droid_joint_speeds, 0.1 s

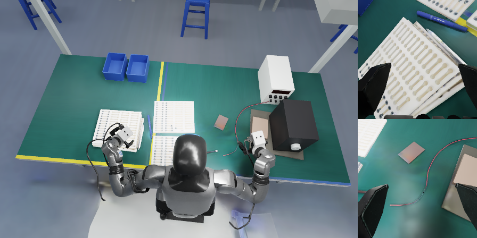R joints 0 -48 -53 -39 24 81 61, 228 -277 185, 73 29 -62, 36 -93 0, 82. L joints 10 50 49 -21 4 29 -72, 226 324 130, 68 -20 -70, -60 -70 -38, 82. Camera -188 42 1165, 46 2 -89, 9 -100 2

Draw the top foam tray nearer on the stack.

[0.00, 0.00, 0.00, 0.00, 0.00, 0.00, 0.00, 0.00, 0.03, 0.94, -0.67, 0.88, 0.35, -0.68, -0.19, 0.00]
